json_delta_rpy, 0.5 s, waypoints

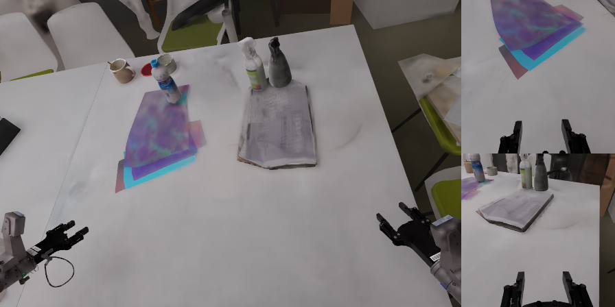R 366 -434 117, 87 37 -32, 40 -92 0, 53. L 371 434 126, 74 -32 -59, -38 -92 3, 53. Camera 127 -216 853, 51 21 -83, 2 -97 -23

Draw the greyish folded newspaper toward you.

{"right": {"position": {"x": 82.4, "y": 106.8, "z": -26.9}, "rotation": {"roll": -24.0, "pitch": 16.7, "yaw": 16.3}, "grip": 0.74}, "left": {"position": {"x": 87.0, "y": -74.8, "z": -36.5}, "rotation": {"roll": 16.2, "pitch": 15.3, "yaw": -16.3}, "grip": 0.75}}
